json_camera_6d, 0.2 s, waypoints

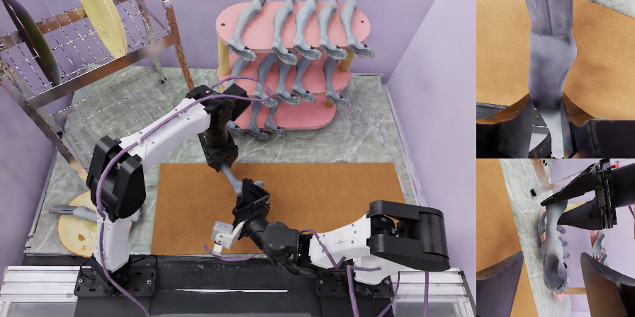R 10 87 876, -62 -63 47, 20 -71 -68, 67. L -42 16 932, 0 38 92, 94 -31 13, 29. Camera 944, 3 -52 -86
{"right": {"position": [0.010, 0.087, 0.876], "rotation": [-0.757, 0.328, -0.564, 0.201, -0.706, -0.680], "gripper": 0.067}, "left": {"position": [-0.042, 0.016, 0.932], "rotation": [-0.333, -0.871, 0.361, 0.943, -0.307, 0.130], "gripper": 0.029}}

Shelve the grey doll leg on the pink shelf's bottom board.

{"right": {"position": [0.008, 0.086, 0.875], "rotation": [-0.746, 0.317, -0.585, 0.224, -0.708, -0.670], "gripper": 0.063}, "left": {"position": [-0.042, 0.016, 0.932], "rotation": [-0.333, -0.871, 0.361, 0.943, -0.307, 0.129], "gripper": 0.000}}
